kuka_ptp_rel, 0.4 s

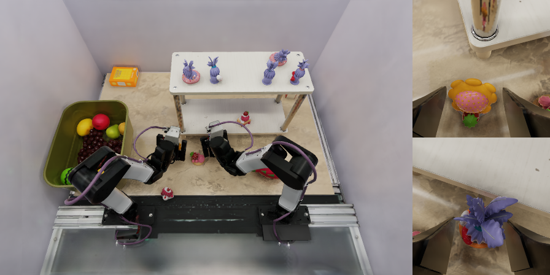R joints 51 103 38 34 27 14, 313 -24 39, 83 31 -47, 36 -93 2, 66. L joints -38 88 18 41 -22 -11, 300 138 34, 86 -21 -46, -24 -97 0, 75. Camera -167 9 954, 49 -1 -87, -1 -100 1

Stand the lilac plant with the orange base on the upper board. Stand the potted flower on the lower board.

R: PTP_REL {A1 -0.11, A2 -0.55, A3 0.21, A4 -0.74, A5 0.01, A6 0.04}
R: GRIP(3.7)
L: PTP_REL {A1 0.01, A2 0.00, A3 0.00, A4 0.01, A5 0.00, A6 0.10}
L: GRIP(15.4)
